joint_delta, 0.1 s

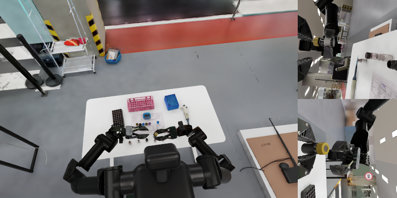R joints -6 -36 27 -99 -34 -4 68, 329 -8 179, -8 100 -1, 100 8 -6, 22. L joints -16 59 -33 -115 -132 -12 51, 351 42 215, 0 -97 -23, 99 3 -15, 33. Camera -100 46 1366, 54 -3 -84, -10 -99 -3

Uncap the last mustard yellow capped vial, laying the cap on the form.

R436536525559489500579487 L426444474575504478624499
